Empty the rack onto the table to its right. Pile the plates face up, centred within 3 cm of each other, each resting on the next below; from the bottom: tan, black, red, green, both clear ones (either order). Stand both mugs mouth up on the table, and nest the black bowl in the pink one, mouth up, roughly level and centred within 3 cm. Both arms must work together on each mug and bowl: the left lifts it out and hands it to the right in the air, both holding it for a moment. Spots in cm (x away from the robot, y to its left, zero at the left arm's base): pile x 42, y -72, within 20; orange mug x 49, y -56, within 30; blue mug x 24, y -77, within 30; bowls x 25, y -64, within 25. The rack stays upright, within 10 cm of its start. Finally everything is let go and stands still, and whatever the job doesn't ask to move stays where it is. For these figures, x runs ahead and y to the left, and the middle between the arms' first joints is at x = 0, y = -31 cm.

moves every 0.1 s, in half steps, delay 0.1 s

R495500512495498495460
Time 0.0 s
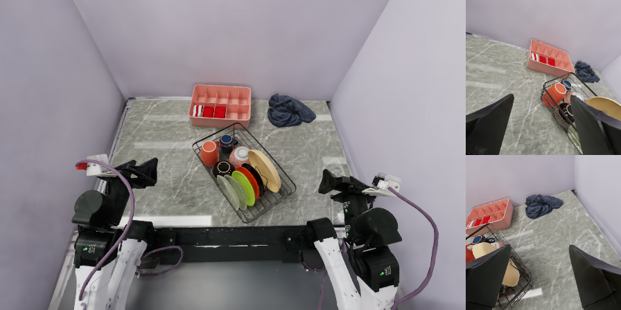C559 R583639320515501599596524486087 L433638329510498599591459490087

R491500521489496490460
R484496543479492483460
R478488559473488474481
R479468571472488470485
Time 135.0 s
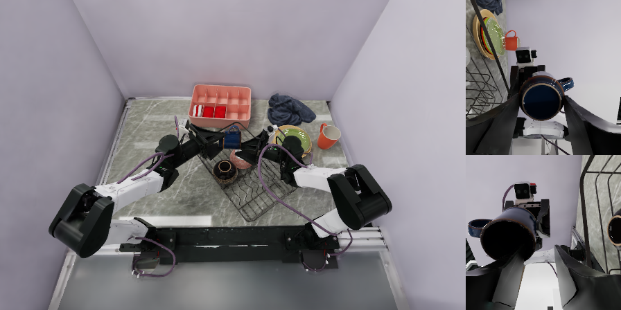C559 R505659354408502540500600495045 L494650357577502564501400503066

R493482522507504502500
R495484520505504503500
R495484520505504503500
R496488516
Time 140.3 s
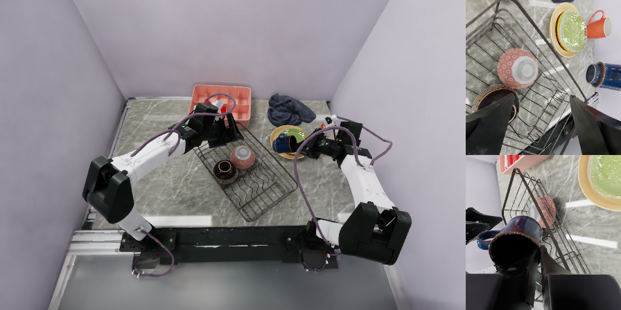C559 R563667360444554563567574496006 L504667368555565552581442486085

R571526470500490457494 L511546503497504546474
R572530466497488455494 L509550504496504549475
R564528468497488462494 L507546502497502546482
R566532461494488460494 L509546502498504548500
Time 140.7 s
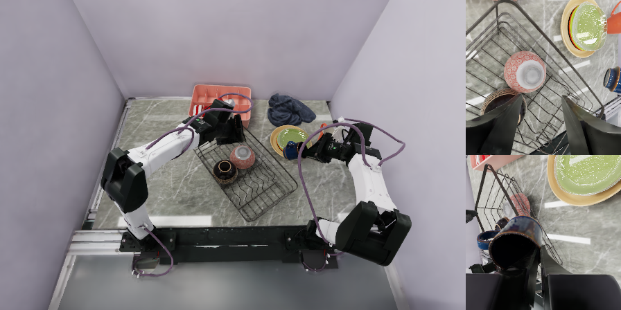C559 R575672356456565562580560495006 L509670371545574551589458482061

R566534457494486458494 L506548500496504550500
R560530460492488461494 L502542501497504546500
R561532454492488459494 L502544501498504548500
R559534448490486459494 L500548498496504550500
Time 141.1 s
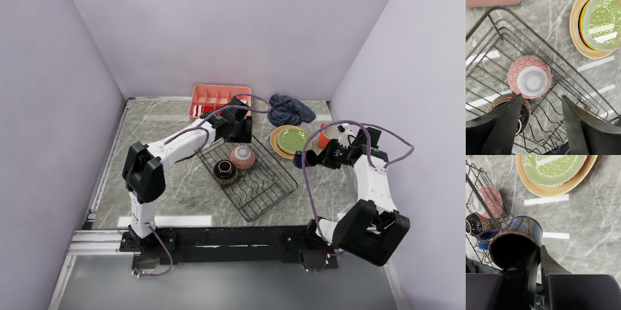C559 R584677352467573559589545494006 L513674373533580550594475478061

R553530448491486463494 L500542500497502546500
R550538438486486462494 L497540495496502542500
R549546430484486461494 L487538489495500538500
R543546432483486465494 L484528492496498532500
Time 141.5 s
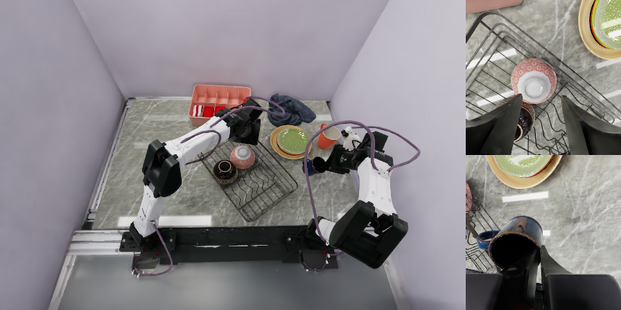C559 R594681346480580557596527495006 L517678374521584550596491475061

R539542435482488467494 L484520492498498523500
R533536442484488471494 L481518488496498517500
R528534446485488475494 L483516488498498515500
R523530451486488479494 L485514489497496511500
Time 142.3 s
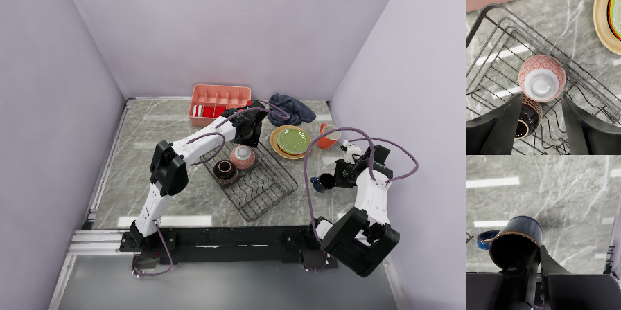C559 R603688335496587549600506497006 L515681373512586549597501474061

R506514474491492490494
R506516474491492490494
R508516473492492492494
R506514476492494492494
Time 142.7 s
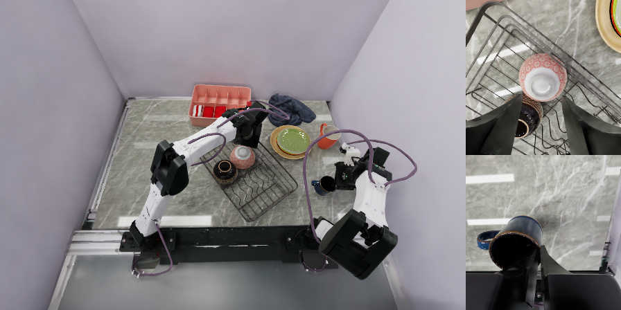C559 R604690332499588547600502498006 L515681373512586549597501474061

R506510482494494493494
R501508487495492495494
R500506490495492497494
R500506490496494499495
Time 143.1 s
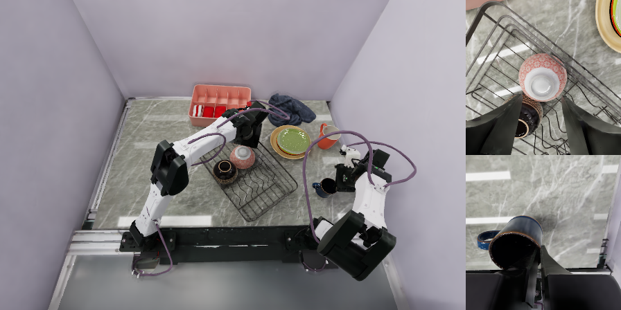C559 R604690331501589546600500499006 L515681373512586549597501475061

R498506490496494499494
R498506490496496499494
R496506493
R496504493
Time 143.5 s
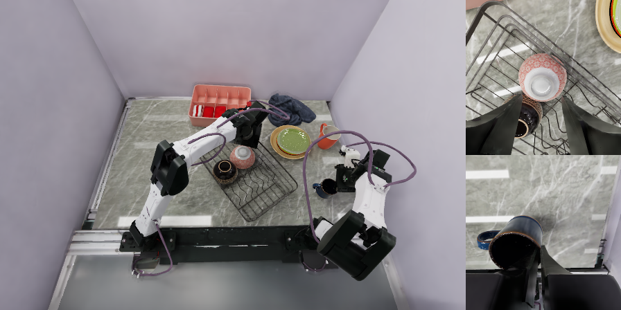C559 R605690331501589546600499500006 L515681373512586549597501475061

R495502495
R495502495
R495502497
hold
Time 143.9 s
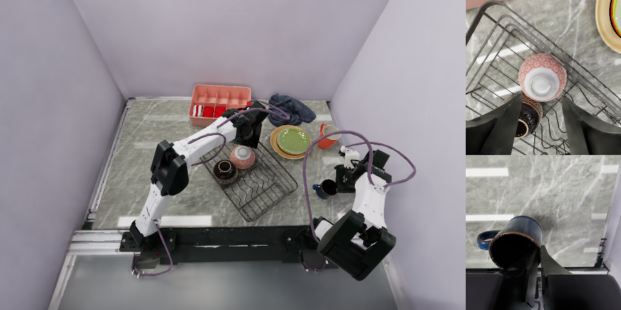C559 R605691330501589545600499501006 L515681373512586549597501475061

hold
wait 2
R500510500 L500518498
R500518502 L499536494
R501526504498500500494 L496554493
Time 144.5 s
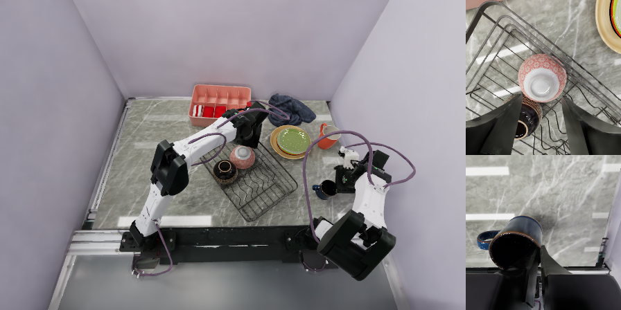C559 R604692329500590544600500501006 L514684373511587548597501475061

R507528511 L499552496
R510526516 L505532505507500494500
R508530516 L511516510510500491500
R508520516 L506506509509500494500
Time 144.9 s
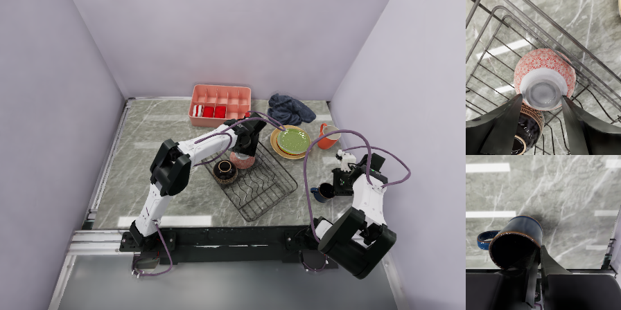C559 R604697328499591542600501501006 L514694372511587547597501475061

R508510516 L499500504
R508502516503498497514 L497500505
R506500517503498497512 L497500503
R506500517503500497511 L497500503
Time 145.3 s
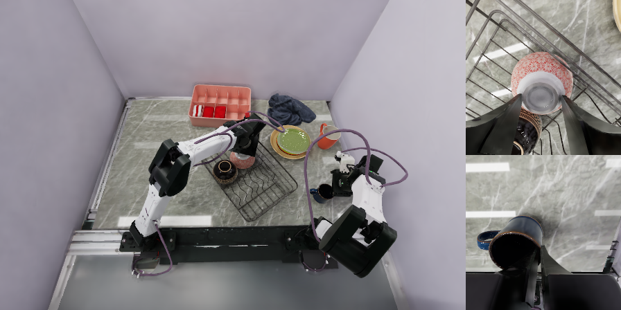C559 R604698329500590543600500501017 L514694372512587548597500475061

R505500511
R503498505
hold
R502476500 L499500502502500501460
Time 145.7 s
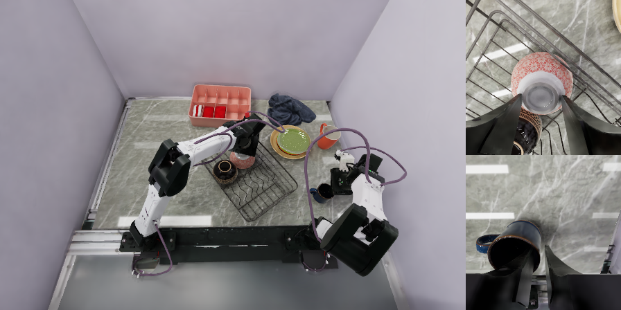C559 R604698330500590543600499501017 L514694372513587549597500475061

R502454500 L499500502502500501460
R484430504500500508512 L496502499500500502460
R465416509498500517512 L496506499499500504460
R454426505497500519509 L496506499499500504460
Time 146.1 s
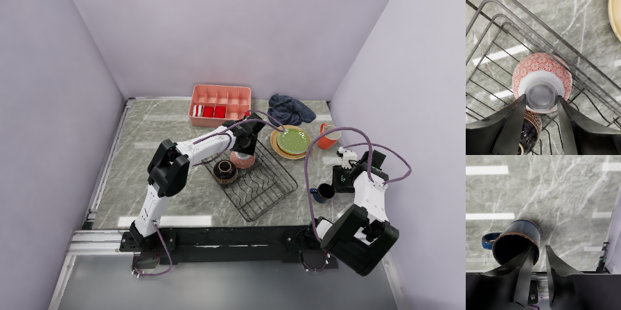C559 R605691333500590544600499501028 L514693372514586550597499475047

R418428508495500536500 L494482500499500504460
R389430511492500549500 L494458500
R367422521492500560500 L490418500497498495490
R360418525492502566500 L486378503497496486490
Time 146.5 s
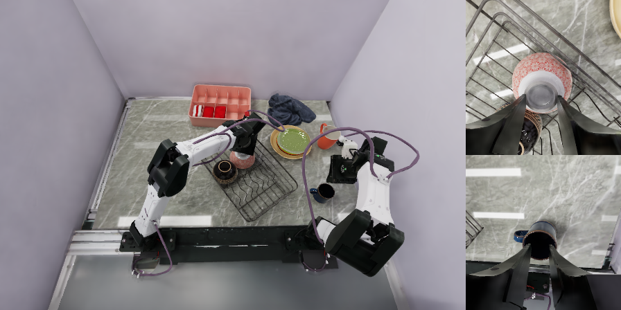C559 R594680337486589544599513504028 L514691372512586549597500475047

R369428520491504562500 L484372502496496474490
R383436517490506558500 L480370503497494464490
R393442516491504554500 L480358503501492454490
R423456507492504541500 L488360503506494459490
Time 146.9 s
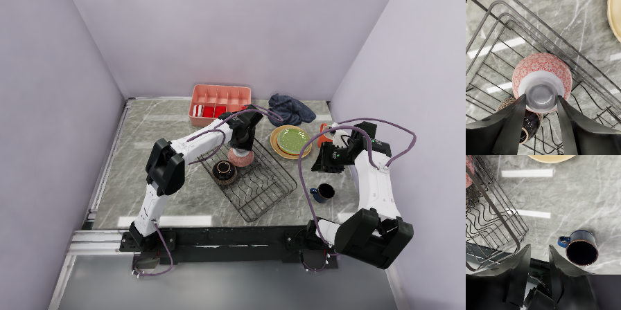C559 R577671343465584542593537503028 L511683373517588544597492479047

R425456513493504539500 L491370496506496457490
R422454517494502541500 L494400491501498461490
R409446525495500545500 L492416492496496458490
R429454522499500535500 L495430495498498466490
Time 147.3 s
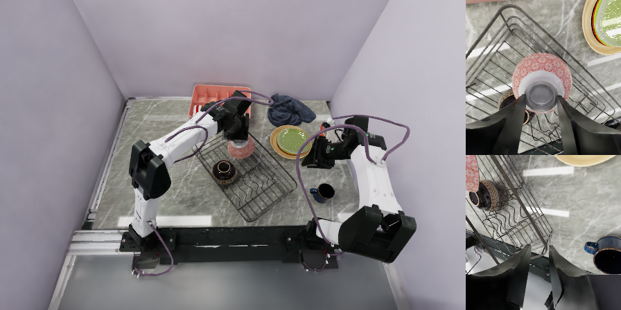C559 R567667345453579539586551501028 L508670372529585545596477482047

R431452528500502535500 L495420497502496460490
R428448532501502537500 L499412496506498457490
R415442540502500543500 L496408493504498451490
R434450533502500534500 L502412500506498459490
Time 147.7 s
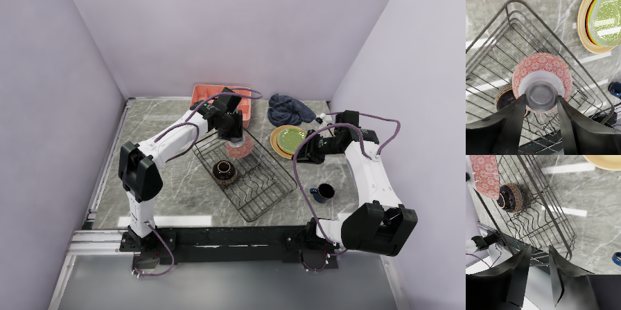C559 R557663349442572538578563499028 L504667371537582543593465487047

R434446533503500536500 L502416501508498457490
R431438536503500538500 L503424497507500455490
R417430539504498542500 L500430490506500449490
R435440531504498534500 L501428496508500457490
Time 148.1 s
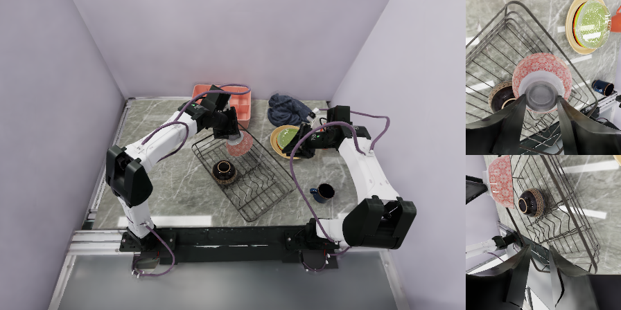C559 R547659354433564537568573498028 L502664370546578543588453491047

R438436532505498536500 L506424499511500454490
R436430534503500538500 L512426497513500452490
R423422538504498542500 L505436488510500448490
R439432528504496534500 L507436494510502456490
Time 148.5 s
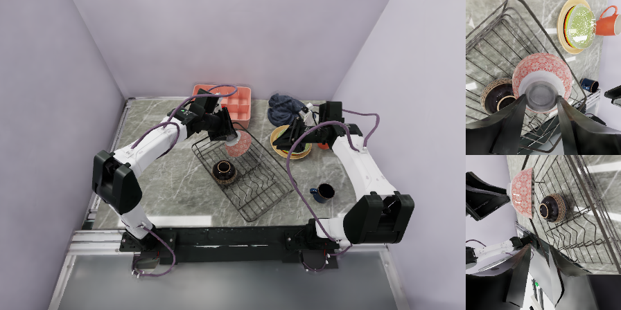C559 R538654358425554537557582497028 L499663369555571544581441496047

R441428529507498535500 L510432498513502453490
R444426531507498535500 L512432499515502451490
R439424530507496535500 L509440494513502452490
R446434524504496532500 L507436496514502455490
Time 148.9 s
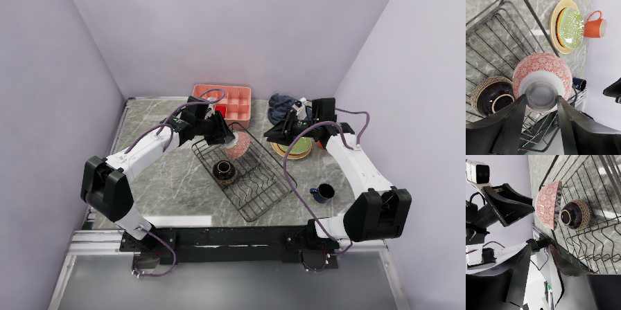C559 R529647362418543538545589497028 L497665367562564545572430500047

R456440521505496528500 L510428500515502453490
R465444517506496523500 L512428499517504452490
R470448512505496521500 L510430498515504453490
R473454509506496517500 L510428500516504455490
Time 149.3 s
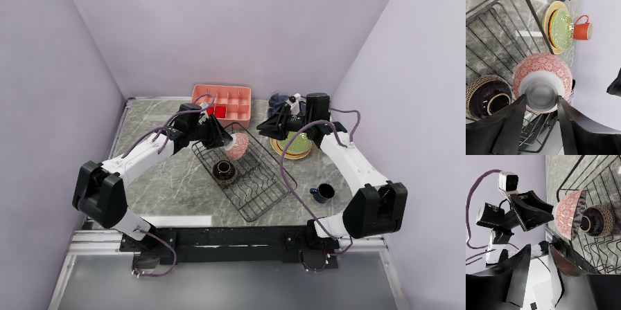C559 R524643365414534538536593496028 L496665366569555547561421502047

R481460507506496515500 L513426501516506463490
R488468503507496511500 L510426498516504455490
R494474501506496507500 L505428495515502445490
R496480499505496505500 L500432492513498435490
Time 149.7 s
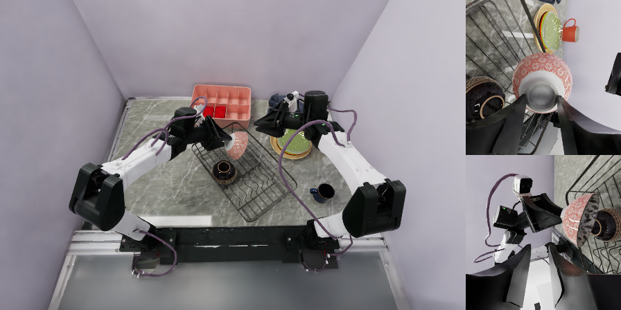C559 R522640366413530539531595496028 L496665365574546549550413505047

R495482497505494503500 L501428496513498429490
R497482497505494503500 L506412500517498426490
R497484497507496502500 L509402502520500425490
R497486497505496503500 L509404504520500433490
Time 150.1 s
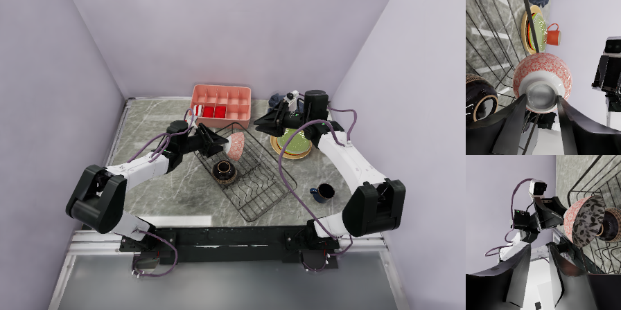C559 R522639366412529538530595497028 L494666364580527553525404511047

R500490498 L507416504519502444490
R500492498 L507426502519504460490
R500494500 L504432501520506472490
L504438499518506481490
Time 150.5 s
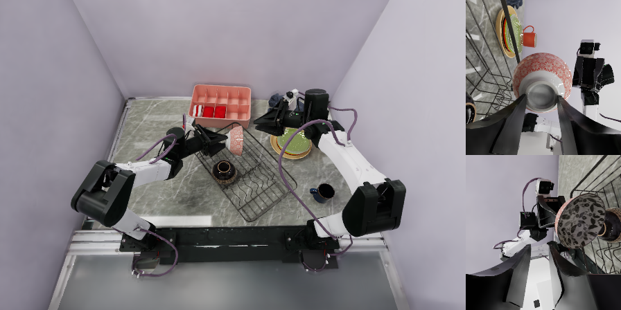C559 R521638366411528537529596499028 L495662365582511556507401510047

L501452498516506488490
L501462498514506490490
L501464498515506492490
L501466498513504493490
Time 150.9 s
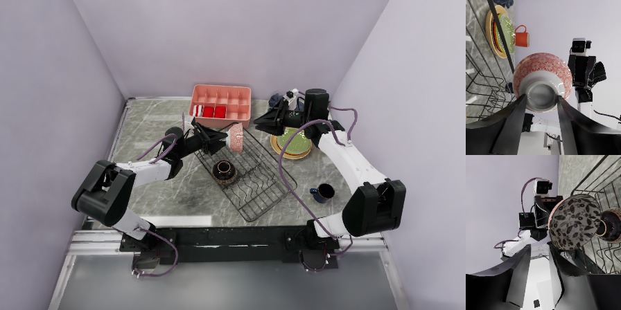C559 R521638366411528537529596499028 L495659365583506555503400507047

L502474500509504496490
L502482501505502497490
L500488502
L501490504
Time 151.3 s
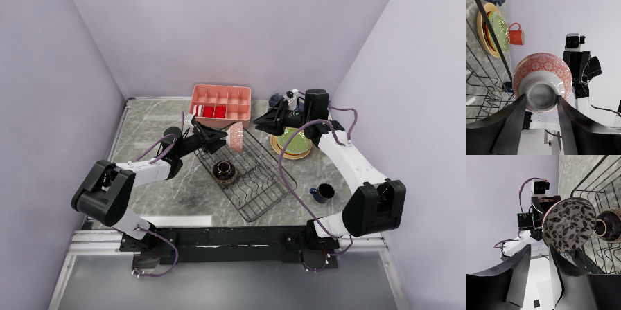C559 R521638366411528537529596499028 L495657364584503553501400504047

L500492506
L500494506
L501494504
L501496504
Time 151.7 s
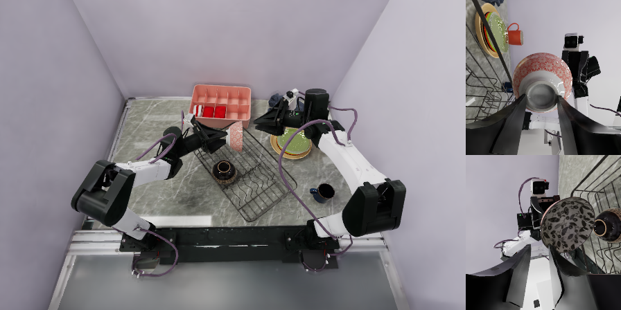C559 R521638366411528537529596499028 L495656365584502554501400503047

hold
hold
hold
hold
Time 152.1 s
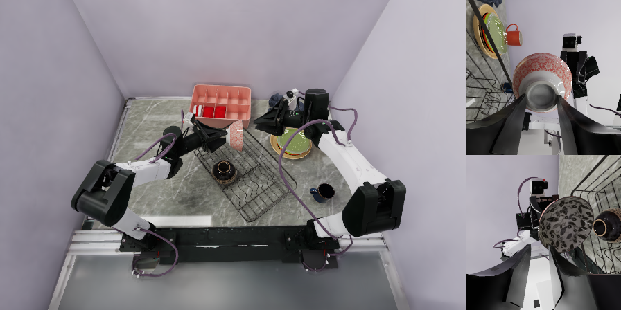C559 R521638366411528537529596499028 L495655365584502554500400502047

hold
R483504496500502500523
R464508495500502500523
R446512491500502500516
R444518491
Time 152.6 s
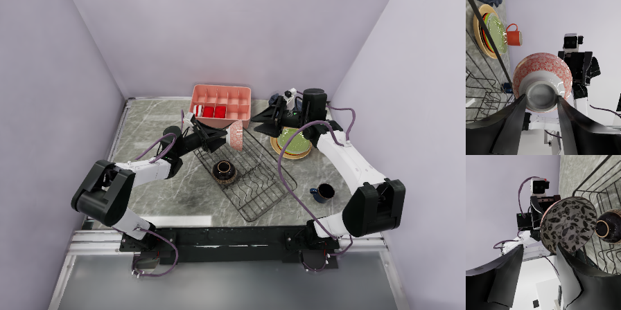C559 R517637365411527536529596501051 L495655365584502554500400502047

R458524496498506500500
R467532502496508499500
R474536504493508498500
R476534504493506498500
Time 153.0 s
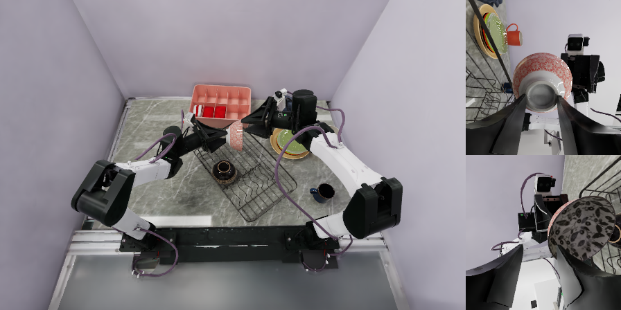C559 R510636364411526537528596502051 L495656365584502554501400503047

R483534504493504498500
R485538506493504498500
R484540504491504498500
R482540502491504498500
